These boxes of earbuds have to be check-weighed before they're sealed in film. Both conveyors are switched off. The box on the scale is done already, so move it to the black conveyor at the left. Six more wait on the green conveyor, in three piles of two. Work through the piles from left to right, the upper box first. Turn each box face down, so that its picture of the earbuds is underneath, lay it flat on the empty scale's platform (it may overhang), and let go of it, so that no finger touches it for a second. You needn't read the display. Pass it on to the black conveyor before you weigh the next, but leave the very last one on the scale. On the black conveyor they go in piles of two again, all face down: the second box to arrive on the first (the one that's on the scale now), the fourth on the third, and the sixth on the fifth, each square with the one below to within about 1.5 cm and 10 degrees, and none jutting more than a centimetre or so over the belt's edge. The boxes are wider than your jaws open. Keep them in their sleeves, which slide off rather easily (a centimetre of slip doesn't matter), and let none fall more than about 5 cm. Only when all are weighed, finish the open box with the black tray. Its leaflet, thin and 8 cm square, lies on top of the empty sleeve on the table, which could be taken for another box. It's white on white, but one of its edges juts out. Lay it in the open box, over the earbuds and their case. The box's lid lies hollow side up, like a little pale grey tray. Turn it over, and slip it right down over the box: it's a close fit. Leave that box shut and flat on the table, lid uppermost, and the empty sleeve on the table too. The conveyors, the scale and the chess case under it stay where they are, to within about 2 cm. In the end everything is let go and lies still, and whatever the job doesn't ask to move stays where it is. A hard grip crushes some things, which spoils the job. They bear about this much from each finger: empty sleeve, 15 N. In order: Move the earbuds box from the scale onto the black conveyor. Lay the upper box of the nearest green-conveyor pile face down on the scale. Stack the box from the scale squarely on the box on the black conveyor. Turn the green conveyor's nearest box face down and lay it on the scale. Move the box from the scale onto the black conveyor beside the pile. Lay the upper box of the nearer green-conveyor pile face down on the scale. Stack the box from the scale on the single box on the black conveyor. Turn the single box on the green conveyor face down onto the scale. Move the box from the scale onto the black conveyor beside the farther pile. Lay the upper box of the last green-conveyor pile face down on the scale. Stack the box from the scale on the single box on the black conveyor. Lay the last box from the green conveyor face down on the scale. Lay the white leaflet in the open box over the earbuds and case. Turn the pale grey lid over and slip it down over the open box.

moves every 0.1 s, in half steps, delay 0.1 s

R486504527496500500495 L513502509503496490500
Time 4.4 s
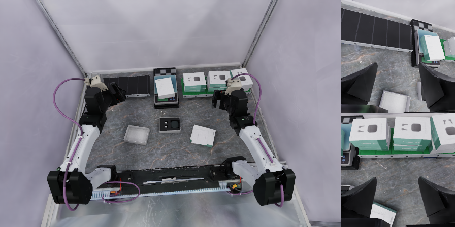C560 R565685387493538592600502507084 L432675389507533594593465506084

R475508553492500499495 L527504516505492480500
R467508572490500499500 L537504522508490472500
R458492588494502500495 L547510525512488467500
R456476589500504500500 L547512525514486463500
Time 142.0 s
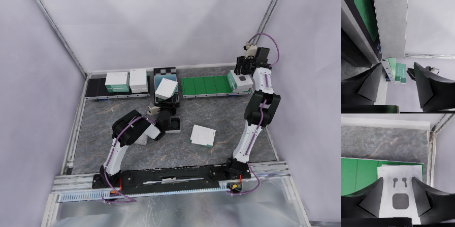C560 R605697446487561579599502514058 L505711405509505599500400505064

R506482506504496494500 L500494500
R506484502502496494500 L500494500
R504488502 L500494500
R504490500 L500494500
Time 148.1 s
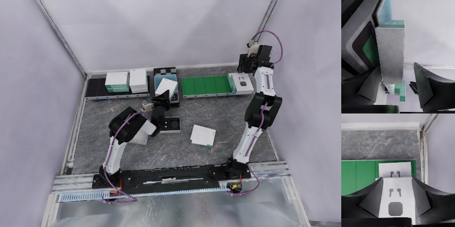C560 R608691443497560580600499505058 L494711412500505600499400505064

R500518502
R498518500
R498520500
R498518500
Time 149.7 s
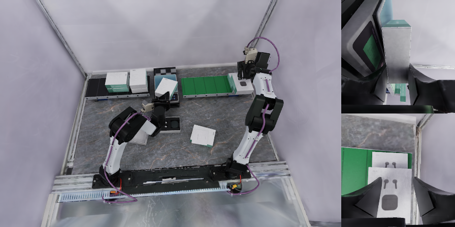C560 R609694435502557582597478513064 L494711412500505600500400505036

R497424454534474438500 L500508502
R497434448534474438505 L500488500
R496438442534474438505 L498468500
R497444450534478442505 L494438496500496498490
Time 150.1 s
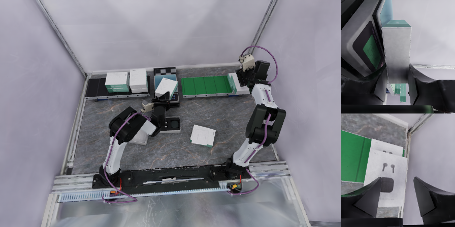C560 R608692424505549587587455520068 L494711412500505600500400505036

R501446458533480448500 L489412489500494498490
R502452466531482452500 L485386485500492498490
R503456478526486464500 L483398487504492494490
R499458480524486463500 L483402485502490496490
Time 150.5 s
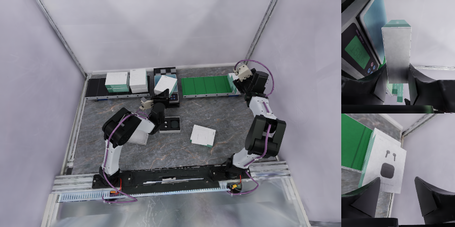C560 R607692417506540591575437523070 L493699412498506600501400506036

R501456478526484464500 L487412483500490498490
R502462470524484461500 L489412481496490498490
R502466468527482458505 L465410488500490496490
R502466470529480454505 L438416496502488494490
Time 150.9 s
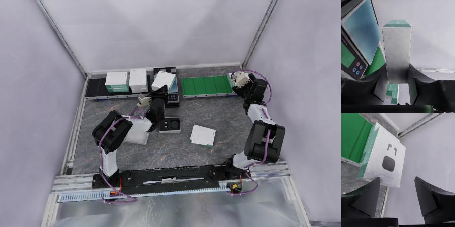C560 R608693413506535594566428522070 L491691410494508599503400508036

R499466478527482458500 L432444502502488494490
R499466484527482460500 L417472509498488496490
R499462490527482460500 L409492512498490498490
R497466486527482458500 L403500510496492498490
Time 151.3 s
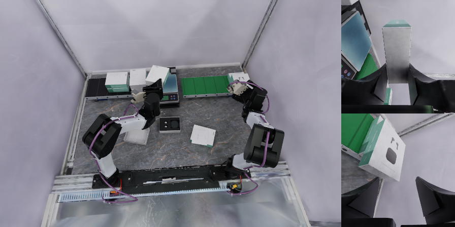C560 R608695408505528596552417521074 L482682412489507599501400507036

R497466490522486465500 L428502501
R497468492524484465500 L432498500500498496490
R498468494524484465500 L434494500502498496490
R499480490524484461500 L422498501500498496490
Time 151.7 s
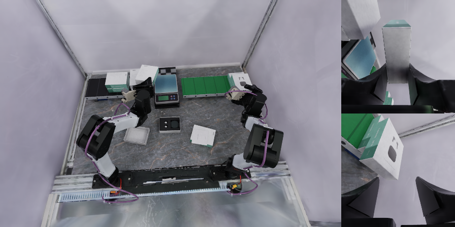C560 R608695406502519598538409517074 L469683415484510598502401510036

R496488494518486469500 L432492500
R494496500518486467506 L428490501502496496490
R494498502520486465506 L430490500
R494508500520484463505 L422496501502498496490
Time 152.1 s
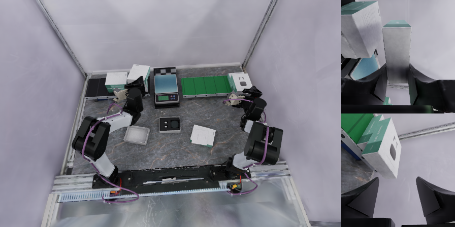C560 R608697405499515599527405515077 L457683417479511597501401511036

R494502500518488469500 L436496498
R496506506520486467500 L432494500502498498490
R497514510524486463500 L434490500504500498490
R497540512524484461500 L424490501502500500490
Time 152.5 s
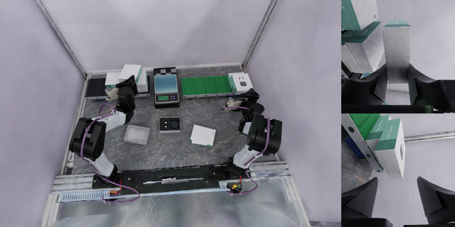C560 R608703405496511599515402512080 L446684419476512596500401513036

R498530506520488467500 L436490500
R494486504522490473500 L434490500502498500490
R496444504525492478500 L438488500504500502490
R496442504521494483500 L428484503504500502490
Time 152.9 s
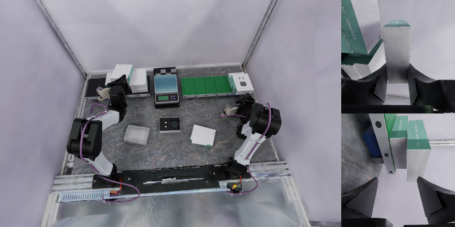C560 R608713406492508599505400509080 L433685421473515595499401515036

R498462502513496489500 L438482502
R498472502509498491500 L434480506506498502490
R498476500506498492500 L437476510506498502490
R500478500506498492500 L429474516506498502490
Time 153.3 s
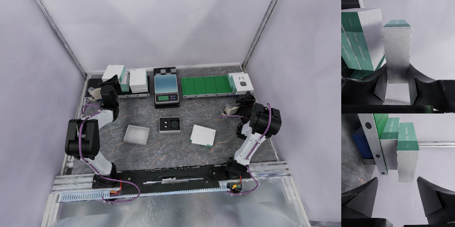C560 R608711406491506599502400506080 L421686422470516594498401516036

R500480500506498494500 L441472516508500502490
R500486500 L435476520508498502490
R500494500 L434486522506500502490
L424490525504498504490
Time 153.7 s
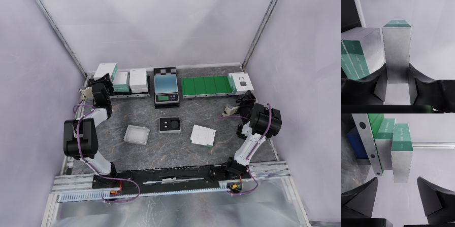C560 R607708406490503599499400503080 L410684423467516593498401516036

L439488520
L435484518504498504490
L437484520504500504490
L426484523504498504490
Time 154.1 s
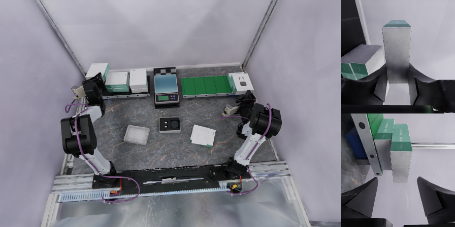C560 R607708406490503599499400503080 L398684426463517592497402517036

L437516518
L451546511
L476560506506504504490
L490560503508506504490
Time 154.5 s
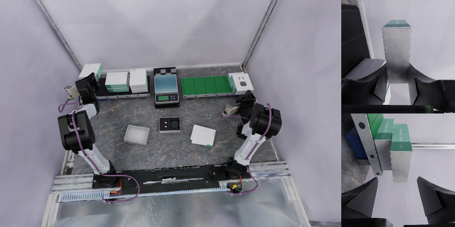C560 R607708406490503599499400503080 L388689428460519590496402519036

L498548498510506505490
L498536494512504505490
L496524494514502505490
L498518494512502505490
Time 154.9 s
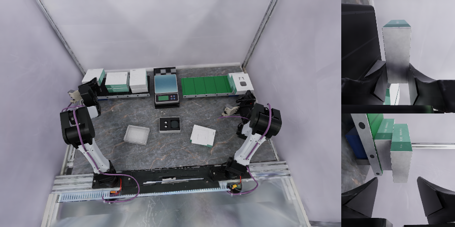C560 R607708406490503599499400503080 L387700428462520590496402520036

L498514494512502505490
L496512494510502505490
L496512494510502505490
L497514492508502504490
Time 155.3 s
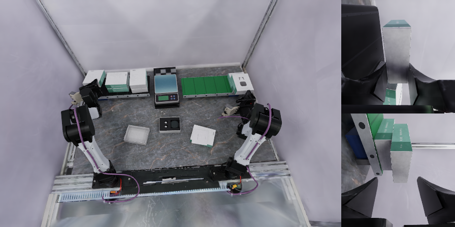C560 R607708406490503599499400503080 L387702429463519591497402519036

L499516492508502504490
L501514490508502504490
L501510492508502504490
L501504492508502504490
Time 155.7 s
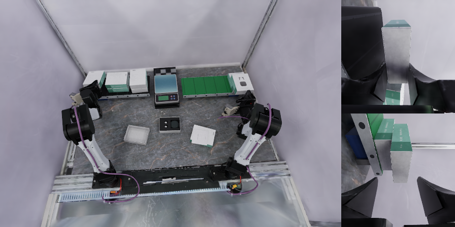C560 R607708406490503599499400503080 L386705428463518591497402518036

L501498492508500504490
L501498492508500504490
L501498492506500504490
L501498492506500504490
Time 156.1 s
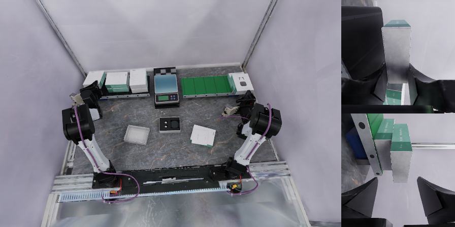C560 R607708406490503599499400503080 L386705428463517591497402517036

L500496496
L500492498
L498492500
L500496500
